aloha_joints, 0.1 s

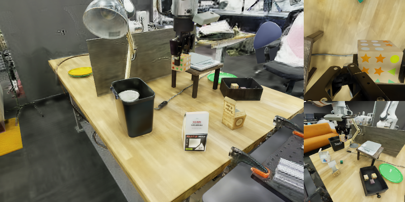R joints 15 10 -11 -128 4 138 -16, 540 35 236, -1 1 -100, -25 97 1, 56. Camera 18 564 476, 70 -51 -49, -60 -80 -2
[0.256, 0.180, -0.197, -2.235, 0.072, 2.408, -0.271, 0.64]

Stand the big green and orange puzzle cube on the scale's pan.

[0.161, 0.265, -0.240, -2.063, 0.091, 2.320, -0.438, 0.17]
